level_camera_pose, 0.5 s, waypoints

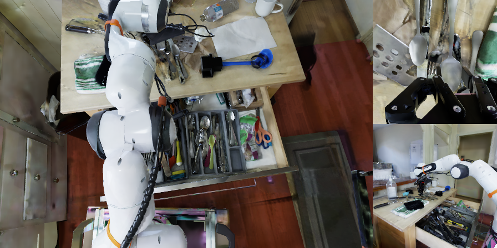R -112 884 649, 0 100 2, -93 0 -37, 40. Camera 933, 0 95 31, 100 0 0
R472721412500600502407500463040

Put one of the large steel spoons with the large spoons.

R485709393499600505405501469000
